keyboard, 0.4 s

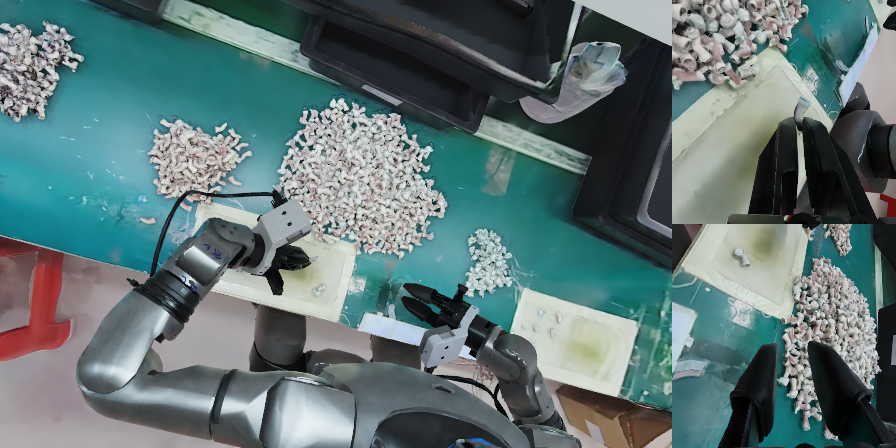R 249 644 -109, -69 59 42, 3 -56 83, 20. L 89 668 -55, 77 61 -19, 31 -61 -73, 5. Camera 735, 20 98 0, 98 -20 0

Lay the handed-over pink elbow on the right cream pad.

R> a34 f1 w15 i8 q8 l1 L> d47 r4 s5 k2 e13 l3 x3
